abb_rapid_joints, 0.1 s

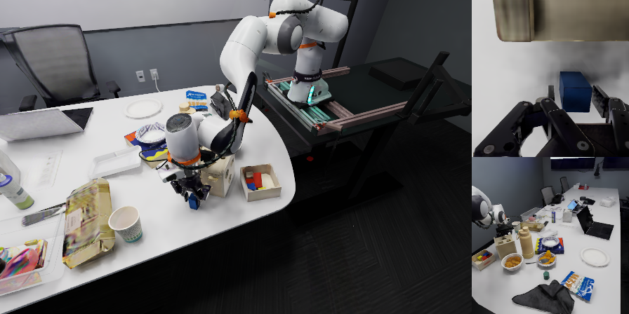R joints 24 71 7 -60 -9 132 -21, 667 362 41, 0 0 -100, -79 62 -1, 50. Camera 710 888 732, -27 -68 -68, -93 36 0
MoveAbsJ [24.3,71.2,6.7,-60.0,-9.1,131.7,-20.7], vmax, fine, tool0;
g_MoveTo 49.7;

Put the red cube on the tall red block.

MoveAbsJ [24.2,69.8,6.8,-60.9,-9.0,130.9,-20.6], vmax, fine, tool0;
g_MoveTo 49.3;
